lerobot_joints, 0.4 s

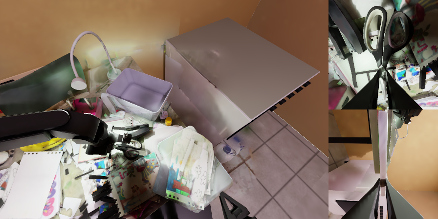R joints 41 32 31 -79 89 -59 13, 189 -181 18, 87 50 -4, 4 3 100, 12. L joints 46 -56 -89 112 41 -27 -61, 355 223 55, -2 -8 -100, -100 5 2, 14. Torso joints 20. Base. Camera 218 24 565, 50 -1 -86, -1 -100 1
{"right_j1.pos": 41.2, "right_j2.pos": 31.7, "right_j3.pos": 31.1, "right_j4.pos": -78.9, "right_j5.pos": 89.5, "right_j6.pos": -58.8, "right_j7.pos": 13.1, "right_grip.pos": 12, "left_j1.pos": 45.6, "left_j2.pos": -56.5, "left_j3.pos": -89.3, "left_j4.pos": 112.2, "left_j5.pos": 40.5, "left_j6.pos": -27.2, "left_j7.pos": -60.5, "left_grip.pos": 14, "t1.pos": 19.6, "forward.pos": 0.0, "left.pos": 0.0, "turn_left.pos": 0.0}

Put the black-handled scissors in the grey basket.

{"right_j1.pos": 41.2, "right_j2.pos": 31.7, "right_j3.pos": 31.1, "right_j4.pos": -78.9, "right_j5.pos": 89.5, "right_j6.pos": -58.8, "right_j7.pos": 13.1, "right_grip.pos": 0, "left_j1.pos": 50.9, "left_j2.pos": -57.8, "left_j3.pos": -88.6, "left_j4.pos": 112.4, "left_j5.pos": 36.0, "left_j6.pos": -43.1, "left_j7.pos": -49.5, "left_grip.pos": 0, "t1.pos": 19.6, "forward.pos": 0.0, "left.pos": 0.0, "turn_left.pos": 0.0}
